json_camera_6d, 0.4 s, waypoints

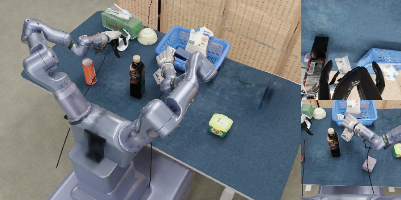R 87 -154 1541, -1 50 87, -39 -80 46, 61, tips -34 89 121, -50 137 136, -46 76 90, -56 72 72, -63 75 50. L -146 -251 1589, 68 60 42, 27 -74 62, 89, tips 30 77 130, 44 151 136, 39 78 83, 46 79 64, 56 80 46. Camera 1207, 0 -64 -77
{"right": {"position": [0.087, -0.154, 1.541], "rotation": [-0.922, 0.330, -0.202, -0.387, -0.800, 0.458], "gripper": 0.061, "thumb": [-0.034, 0.089, 0.121], "index": [-0.050, 0.137, 0.136], "middle": [-0.046, 0.076, 0.090], "ring": [-0.056, 0.072, 0.072], "little": [-0.063, 0.075, 0.050]}, "left": {"position": [-0.146, -0.251, 1.589], "rotation": [-0.686, 0.308, 0.660, 0.268, -0.736, 0.622], "gripper": 0.089, "thumb": [0.030, 0.077, 0.130], "index": [0.044, 0.151, 0.136], "middle": [0.039, 0.078, 0.083], "ring": [0.046, 0.079, 0.064], "little": [0.056, 0.080, 0.046]}}

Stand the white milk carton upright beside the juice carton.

{"right": {"position": [0.113, -0.084, 1.475], "rotation": [-0.686, 0.727, -0.029, -0.679, -0.625, 0.386], "gripper": 0.015, "thumb": [-0.034, 0.089, 0.122], "index": [-0.050, 0.137, 0.136], "middle": [-0.046, 0.076, 0.090], "ring": [-0.056, 0.072, 0.072], "little": [-0.063, 0.075, 0.050]}, "left": {"position": [-0.146, -0.251, 1.589], "rotation": [-0.685, 0.308, 0.660, 0.268, -0.736, 0.622], "gripper": 0.096, "thumb": [0.030, 0.077, 0.130], "index": [0.044, 0.151, 0.136], "middle": [0.039, 0.078, 0.082], "ring": [0.046, 0.079, 0.064], "little": [0.056, 0.080, 0.046]}}
